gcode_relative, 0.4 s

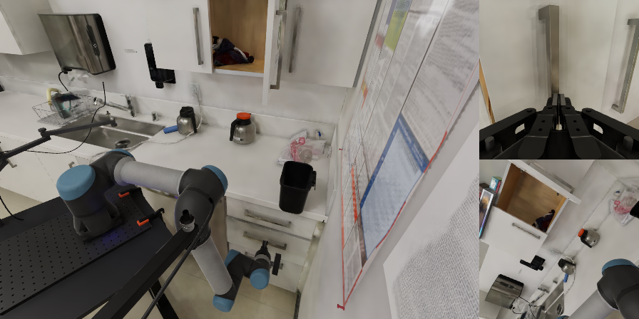R 582 -376 -271, 70 51 -50, -45 -23 -87, 1. Camera 15 -805 770, 55 60 -57, 74 -67 0

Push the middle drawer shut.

G91 G1 X3.1 Y1.6 Z0.0 A0.0 B0.0 C0.0 S0.0
